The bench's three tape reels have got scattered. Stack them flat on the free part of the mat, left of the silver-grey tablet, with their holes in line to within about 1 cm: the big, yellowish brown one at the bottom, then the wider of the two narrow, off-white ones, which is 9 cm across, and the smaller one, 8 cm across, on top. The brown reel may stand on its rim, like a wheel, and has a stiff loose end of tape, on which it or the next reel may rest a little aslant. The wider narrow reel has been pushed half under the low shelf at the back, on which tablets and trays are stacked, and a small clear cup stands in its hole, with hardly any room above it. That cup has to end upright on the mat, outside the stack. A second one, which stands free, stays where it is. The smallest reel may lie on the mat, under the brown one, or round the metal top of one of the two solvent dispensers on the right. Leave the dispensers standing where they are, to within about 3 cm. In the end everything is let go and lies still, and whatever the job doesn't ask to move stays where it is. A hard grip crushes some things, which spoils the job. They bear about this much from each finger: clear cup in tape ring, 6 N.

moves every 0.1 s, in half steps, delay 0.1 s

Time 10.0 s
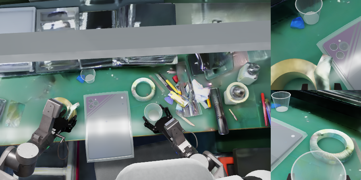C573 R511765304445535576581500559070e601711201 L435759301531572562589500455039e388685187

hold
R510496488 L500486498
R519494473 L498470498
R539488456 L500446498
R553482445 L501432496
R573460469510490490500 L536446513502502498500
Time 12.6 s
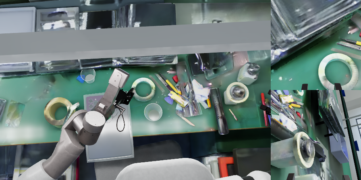C573 R608740309419525554502411545070e634671223 L488746324538567563586500448039e408720226

hold
hold
hold
R497502504505498497460 L505510505500500500494
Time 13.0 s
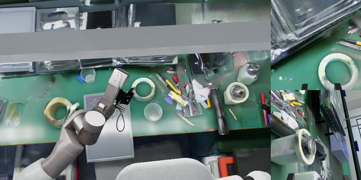C573 R610740309419526553501410544070e634672224 L488746324538567563586500448039e407718227

R493508505509496494460 L508520510500500500494
R484518509521492488470 L519542520
R479524512530488481489 L529558530
R475526516534486480500 L531564530
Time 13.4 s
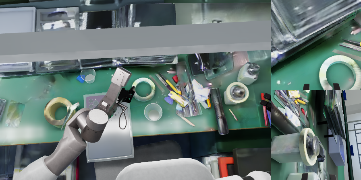C573 R609743310419526553494407537031e634673225 L489750326538567564586500449034e408719229

R474528518537486478500e501516527 L527558529
R477524516530488481500e500516522 L520546522
R479520512523488486500 L514538515
R477514514516494493500 L510534510
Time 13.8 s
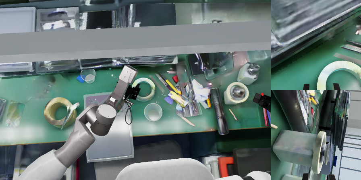C573 R603749313418526551475404510028e634677229 L494763332538567563586500448034e413721233

R474512518507498497500 L509534508
R475506516 L507528505
R477504514 L505522505
R484502507 L503510505
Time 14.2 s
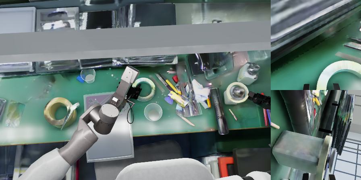C573 R599752316418526551472404505028e634679230 L495769334538567563586500448034e414721235

R493500503
hold
hold
hold
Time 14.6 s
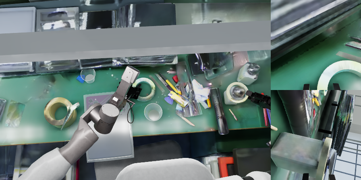C573 R598752317418526551473404504028e634680231 L496770334538567563586500448034e414721235

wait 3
R498498500500500500472 L500500498500500500466
R498498500500500500472 L500500500500500500466
R500500500500500500484 L500500500500500500480
R500500500500500500491 L500500500500500500485
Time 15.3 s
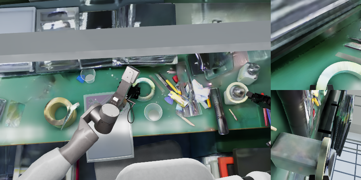C573 R598751317418525551473404504010e634680230 L496770334538567563586500448016e414721235

R500500500500500500491 L500500500500500500485
R500500500500500500491 L500500500500500500485
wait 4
R500494502 L500486500
R497488504 L500470500
R497478504 L500434502
R498472502 L497408504
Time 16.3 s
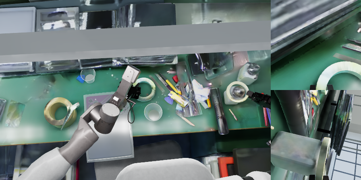C573 R598750318418525551473404504010e634679230 L496768334538568563585500448016e414721235

R498468500 L491390504
R498464498 L484386501
R498462498 L443416487504496499490
R500462500 L405448476504490499490
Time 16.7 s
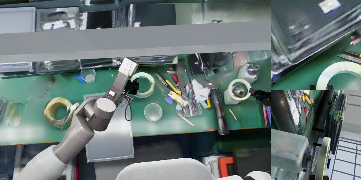C573 R597744318418525551473404504010e634677227 L494749333538569562585500448016e414720237

R500466500 L379486463500488500490
R498470500 L377496459500490500490e405432419
R498484498 L372504458500490502490e406414415
R498494500 L371504460499490504490
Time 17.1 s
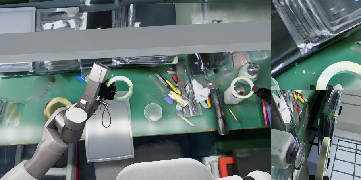C573 R597737318418525551473404504010e634675223 L471742326535566566589499454016e397709221

Re497510493 L374504458499490504490
Re497510495 L374504456499492504490
L374506454499492504490
L374506456497490504490e459308468
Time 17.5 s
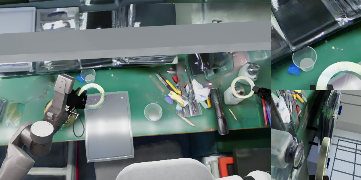C573 R597737318418525551473404504010e633676222 L446742318531566569592499460016e383685207

L384510456497492506490e478280518
L388512459497494507490
L418520462495498507490
L429520468495496505490
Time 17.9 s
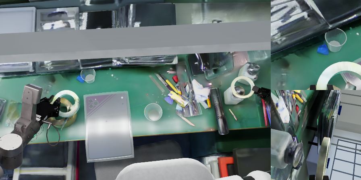C573 R597737318418525551473404504010e633676222 L424742311526566571594499466016e379648208

L461524482
L477532494e494530487
L494532497e491544484
L498528498
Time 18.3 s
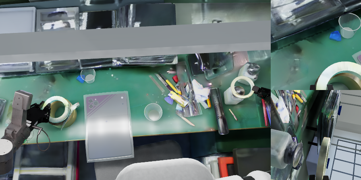C573 R597736318418525551473404504010e633676222 L416747308524567570594500467016e380645208

L500514500
L500506500
hold
hold
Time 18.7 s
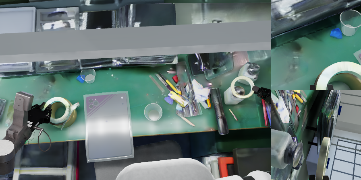C573 R597736318418525551473404504010e633676222 L416750308524567570595499468016e379649207

hold
R485498503 L500502500500500502515
R470496507500502500491 L500502500500500500515
R435488512500506502491 L500486498500500500512
R407484517499508504491 L499474496
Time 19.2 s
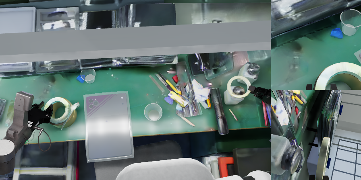C573 R592737319419526552472404506010e632677221 L416750308524567570595500468027e380647207

R382476521501510506491 L495456485502504500500
R374478523501510506491 L489446473
R368476520501508506491 L464456442502510500500
R368476520501510506491 L450466419504518501500e540424469
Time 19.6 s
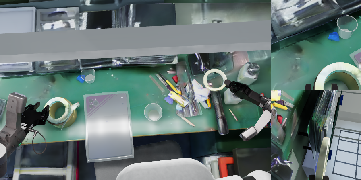C573 R570734324423525559475403509010e630681216 L415741304528565571594499465029e384634208

R365476517501510508491 L436476409504516503500e534448458
R365478517501508508491 L438472417506514499500
R364480511501508506491 L446478431504512501500
R363480505499508506491 L452486442502508502500e515490464
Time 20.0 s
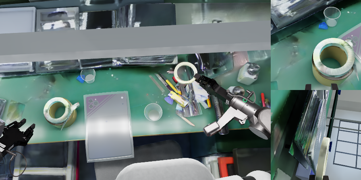C573 R544731328428523566480403511010e629687221 L406734287538562569588499452029e390623203

R359480494501496504491 L469490462502506500500e509502461
R359480490504486501491 L477490480
R366484485504482499491 L492494490
R366484479506480501491 L497498495
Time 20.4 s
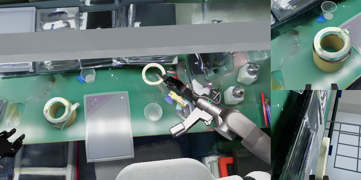C573 R516730327426524563478403511010e623701231 L400733280541561568586500449029e392622198

R366488475504480501491 Le500510478
R369492473502482498491 Le501512474
R371494470504482499491
R370496468502482500491e419556550
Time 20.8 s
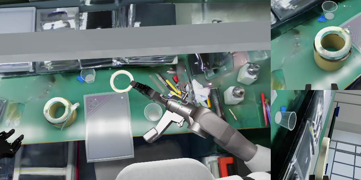C573 R493730321419524554475403506010e612715239 L400732280540561568586500449029e392623196

R372502468500482498491e415548553
R372504468501484494491
R372510464496486489491 Le500514476
R371514462492488486491 Le501516474
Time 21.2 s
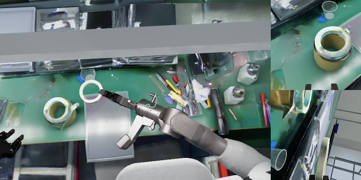C573 R464732313414528542470405503010e591726249 L400732279540562568586500449029e392623195

R378514465494488487491 L499496504
R385514464494490487491
R409516473496492487491
R429516479496492491491
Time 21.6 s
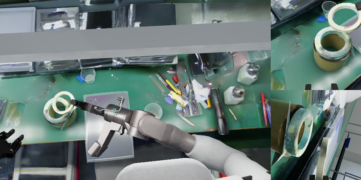C573 R440735306415539534460409504010e571730255 L400732280540561568586500449029e392624192

R461530491497496495491 Le500514480
R481538494e497496516 Le500514478
R496542499e509496516
R502538502
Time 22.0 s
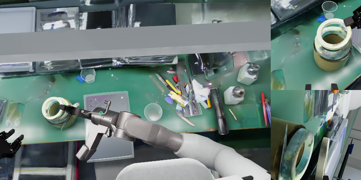C573 R432741303415542531457410505010e564730258 L400732280540561568586500449029e392626190

R502522502
R502512500
R502504500
R502504502
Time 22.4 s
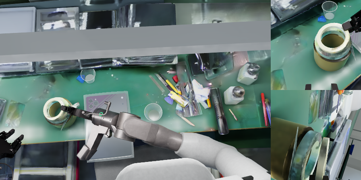C573 R432744303415542531457410504010e565730259 L400732280540561568586500449029e392626190

R502504502
R502504502
R502504502
hold
hold
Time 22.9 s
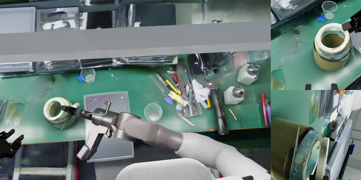C573 R432744304415542531457410504010e565730259 L400732280540561568586500449029e392626189

hold
hold
R500500500500500500514
R500500500500500500509
R500500500500500500506
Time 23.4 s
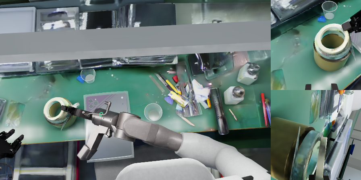C573 R432744304415542531457410504015e565730259 L400732280540561568586500449029e392626189

hold
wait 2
R514500501
R531500500
R545488500
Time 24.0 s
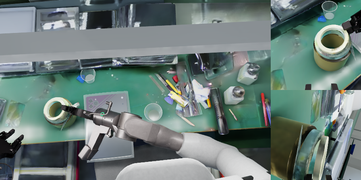C573 R434745304415543531457410505019e567730259 L400732280540561568586500449029e392626189

R551476501
R555460502
R558450503
R544458502
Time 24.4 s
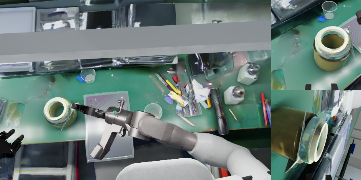C573 R445739304415543531456410505019e575729258 L400732280540561568586500449029e392626189

R530472502
R513486498
R504494499
hold
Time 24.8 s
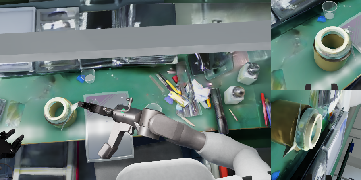C573 R450735304415542532457410505019e580728258 L400732280540561568586500449029e392626189

hold
hold
hold
hold
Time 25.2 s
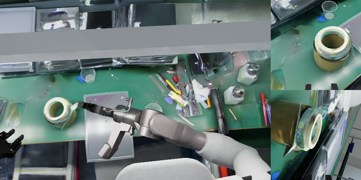C573 R450735304415542531457410505019e580728258 L400732280540561568586500449029e392626189

hold
hold
hold
hold
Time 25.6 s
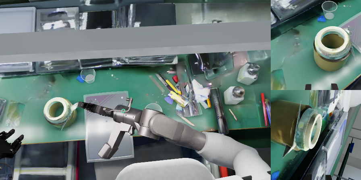C573 R450735304415542531457410504019e580728258 L400732280540561568586500449029e392626189

hold
hold
hold
hold
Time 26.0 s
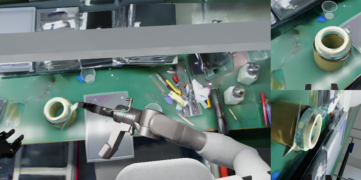C573 R450735304415542531457410504019e580728258 L400732280540561568586500449029e392626189

done
